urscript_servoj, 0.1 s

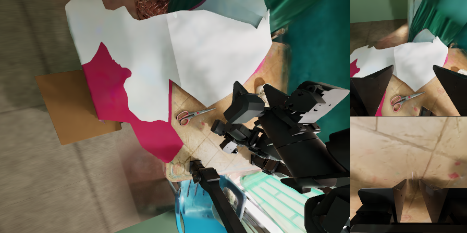R joints 55 108 69 -51 0 -97, 189 70 18, 0 0 -100, 46 89 0, 27. L joints -1 69 75 -43 1 -1, 354 195 299, 79 -2 -61, -1 -100 2, 86. Camera 298 445 515, -7 -25 -97, 2 -97 25
servoj([0.9667, 1.8853, 1.2015, -0.8867, 0.0078, -1.6960]) # right
rq_move(174) # right
servoj([-0.0101, 1.2088, 1.3058, -0.7571, 0.0106, -0.0182]) # left
rq_move(0) # left

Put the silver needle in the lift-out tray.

servoj([0.9664, 1.8901, 1.1904, -0.8711, 0.0064, -1.7042]) # right
rq_move(170) # right
